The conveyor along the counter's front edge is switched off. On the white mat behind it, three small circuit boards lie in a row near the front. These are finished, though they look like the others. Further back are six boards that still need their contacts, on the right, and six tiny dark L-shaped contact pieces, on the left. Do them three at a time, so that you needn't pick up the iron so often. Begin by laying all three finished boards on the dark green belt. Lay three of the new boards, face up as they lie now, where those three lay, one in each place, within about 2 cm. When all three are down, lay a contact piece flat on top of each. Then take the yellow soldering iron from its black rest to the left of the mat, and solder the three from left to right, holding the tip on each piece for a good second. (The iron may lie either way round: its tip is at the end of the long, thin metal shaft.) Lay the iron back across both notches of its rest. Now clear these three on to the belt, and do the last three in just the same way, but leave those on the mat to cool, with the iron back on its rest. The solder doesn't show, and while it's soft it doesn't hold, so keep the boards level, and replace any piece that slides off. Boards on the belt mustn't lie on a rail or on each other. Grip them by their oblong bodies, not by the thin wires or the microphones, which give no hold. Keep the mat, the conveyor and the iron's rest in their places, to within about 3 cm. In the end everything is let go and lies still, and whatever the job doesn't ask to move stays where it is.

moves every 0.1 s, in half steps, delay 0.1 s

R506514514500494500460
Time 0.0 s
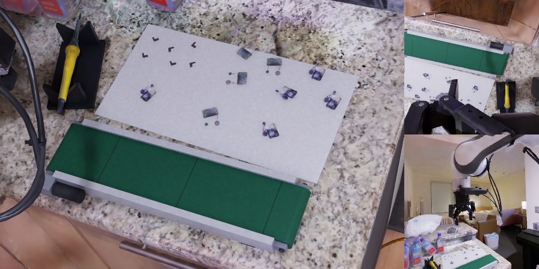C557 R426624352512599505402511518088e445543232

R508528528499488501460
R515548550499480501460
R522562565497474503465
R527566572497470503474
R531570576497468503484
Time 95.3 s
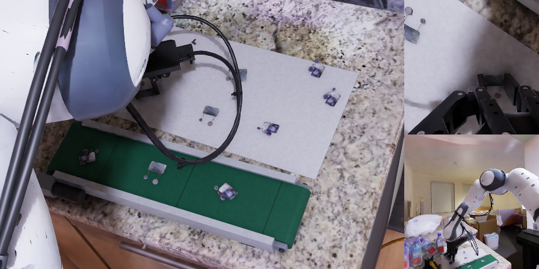C557 R448711409500600499401500487033e456570319

hold
hold
hold
hold
hold
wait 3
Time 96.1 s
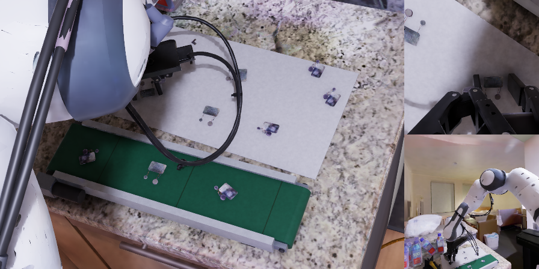C557 R448711409500600499401500487039e456569319

hold
hold
R504486507500500500486
R506470511500498500486
R521466535500494500490
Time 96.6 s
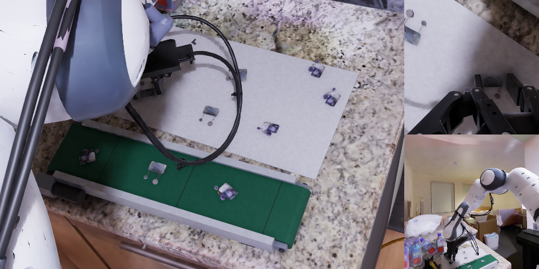C557 R448709409500600500401500487026e456569319

R535468558499490501500
R532480555497492500500
R532494564496490501500
R527510564496490501500
R520520559494492503500
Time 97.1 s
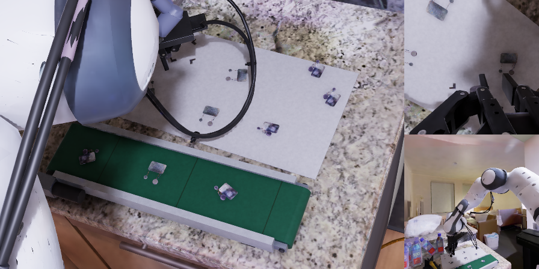C557 R455702417501600501401502483025e458569319

R517530557496492504500
R514534551496492504500
R511534545497494503500
R506534537496494501500
R501534530496496501500
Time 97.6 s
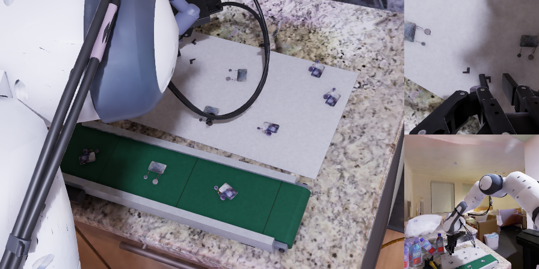C557 R458705424501600501402501480025e460574322

R498532521496496501500
R499528518496496501500
R497526514
R497524514
R499524513
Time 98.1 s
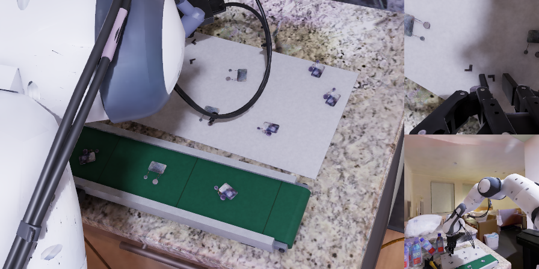C557 R459708425501600501402501479025e460577324

R497522511
R497522511
R497524511
R499524513
R497522514
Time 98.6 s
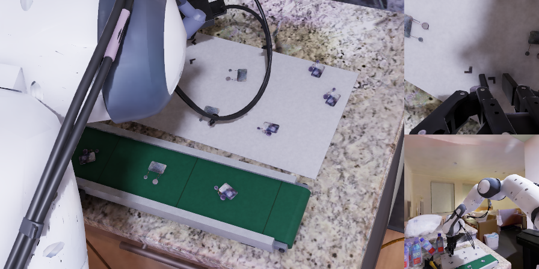C557 R459709425500600500402501479025e460578325

R497520514
R497518514
R497516514
R497516514
R497514511
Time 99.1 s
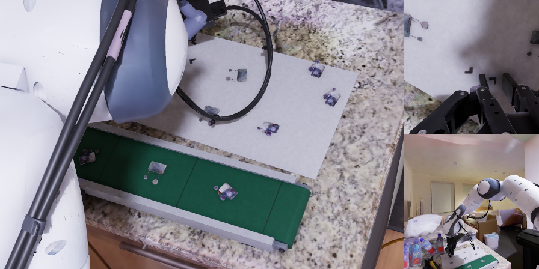C557 R459710425501600500402501479025e460579325

R496510507
R497506503
hold
hold
hold
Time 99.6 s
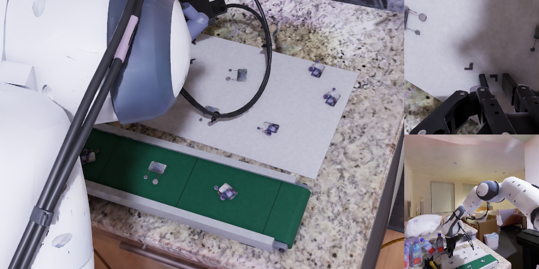C557 R458712427500600500402500478025e460581327

hold
R500500497500500500475
R500500497500500500475
R500502497500500500479
R500502497499500501488
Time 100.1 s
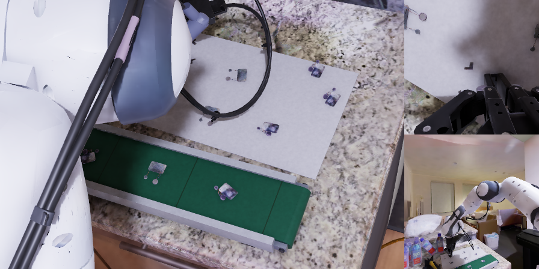C557 R458712427500600500403500478008e461581327

R500502497499500501493
R500502497499500501493
R500502497500500500493
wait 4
R500500497
hold
hold
hold
R503482494500502500493
R506466492500506500493
R527460473500512500493
R550454454500518500493
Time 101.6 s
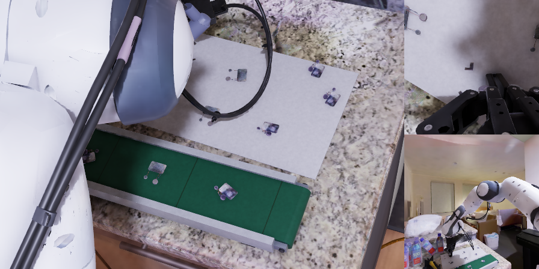C557 R459711426500600499402500478008e461581326

R555452451500522500493
R564456442503524500493
R567462439503526500493
R565468441506526500493
R567470439506528500493
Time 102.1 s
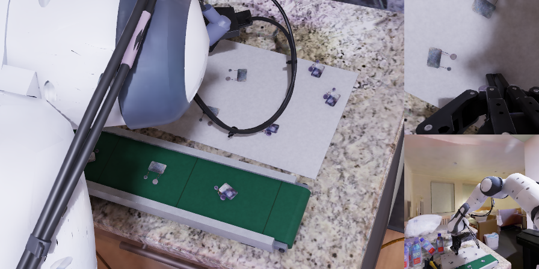C557 R471709416500600496401499488008e465574321

R570472439507528499493
R565470441507528499493
R567470442507528499493
R568468441507528499493
R558468451507526499493
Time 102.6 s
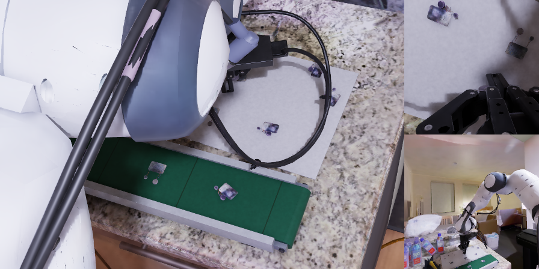C557 R482709405499600496400499500008e469569317

R553470456507524499493
R545470463507522499493
R540472469507520499493
R528472480508516497493
R524474487508514497493
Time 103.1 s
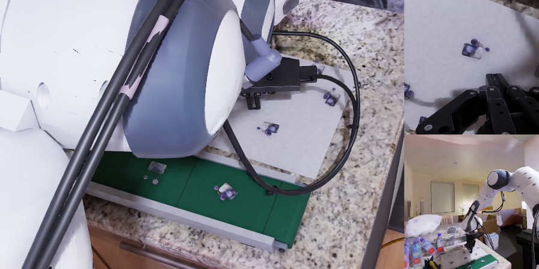C557 R492709396499600496401499510008e471565313

R521476490507514499493
R520478492507514499493
R520478494507514499493
R520478497508512497493
R517480500508512497493
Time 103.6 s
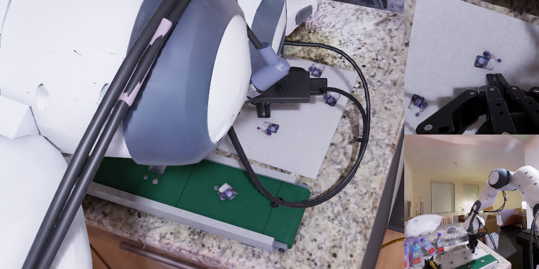C557 R495709392499600496401500514008e472564311

R516484501507512499493
R511486503507510499493
R510484507507510499493
R507482510507508499493
R507480513507508499493
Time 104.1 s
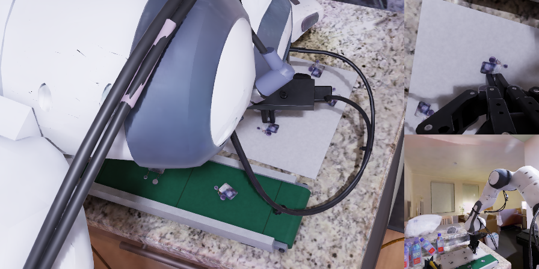C557 R497710391499600496401500516008e473564311

R507480513508508497493
R507480513508508497493
R507480513507508499493
R506480509504506499493
R504484504
R501488501
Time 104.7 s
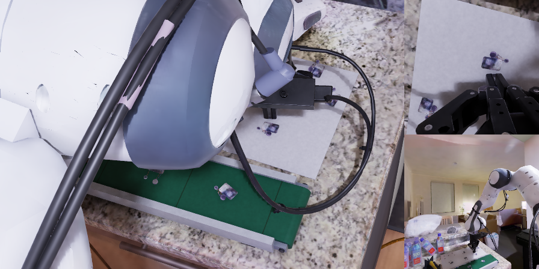C557 R498709392499600499402499519008e473564311

R499496499
hold
R497504500
R499504501
hold
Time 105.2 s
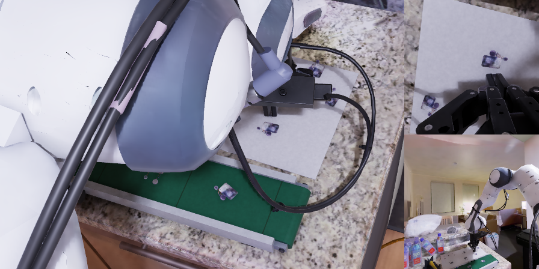C557 R498708392500600499402500520008e472563310

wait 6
R500506497
R497508492
R499510490
R497512486
R497512486
R497512486
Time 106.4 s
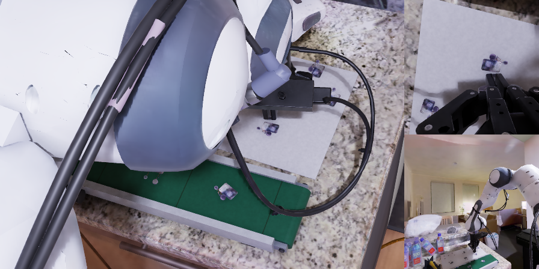C557 R497709391500600499402500520008e472563310

R497510489
R497506492
R499504493
R499502496
R500502497
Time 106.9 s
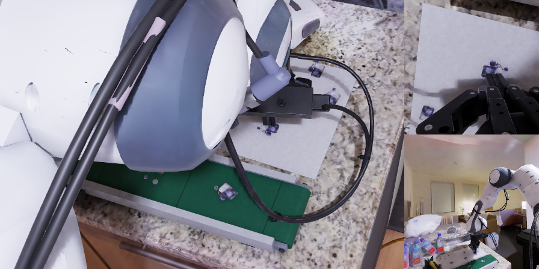C557 R497710389500600499402500520008e472563310

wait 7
R501500496
R500500494
R501500496
hold
hold
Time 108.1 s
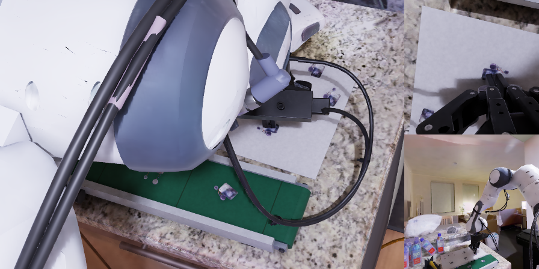C557 R497710389500600499402500520008e472563310

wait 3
R500498500501500499518
R500498500501500499518
R501498499500500500517
R500498497500500500508
hold
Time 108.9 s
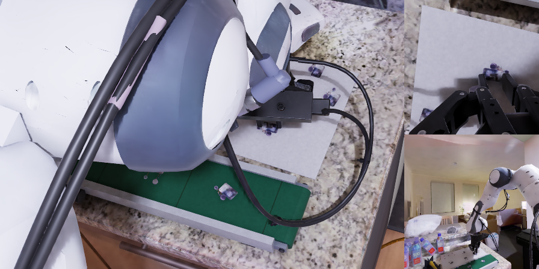C557 R497711389500600500402500520026e472563310

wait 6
R500500500
R500498500
R493482507500496500500
R489468514
R467468535500490500500
R449474554497484500500
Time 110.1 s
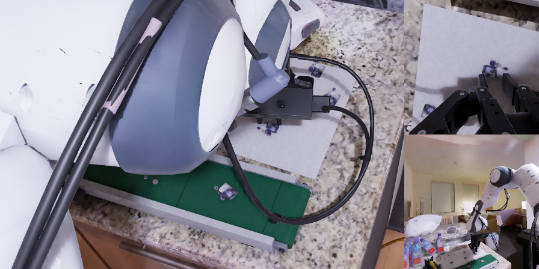C557 R497708390500600501402500520026e471562309

R438484562496482501500
R433494572494480500500
R435502579494480500500
R437512582494480500500
R436518586494482500500
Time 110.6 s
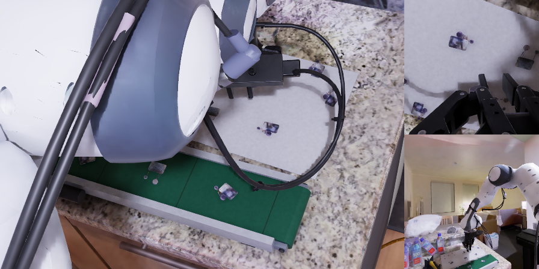C557 R485703401500600502400500508026e467563311

R437522587494482500500
R442522583494482500500
R442522583494484500500
R447522578494484500500
R457520568494486500500
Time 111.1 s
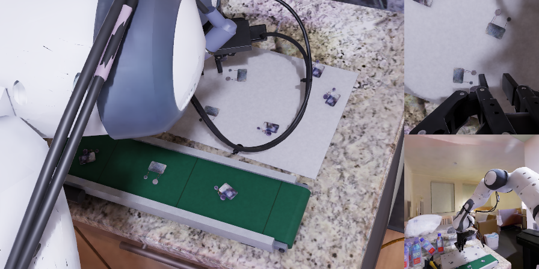C557 R473703414500600502400500497026e465568317

R463526559494488500500
R469530551494488500500
R473532544494490500500
R480530534494492500500
R486532525496492501500
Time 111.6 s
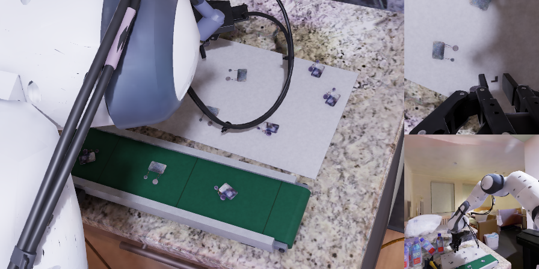C557 R468705421500600502400501492026e463573321

R489532520496494501500
R490532516494494500500
R491530514494494500500
R493530513496496501500
R491528511
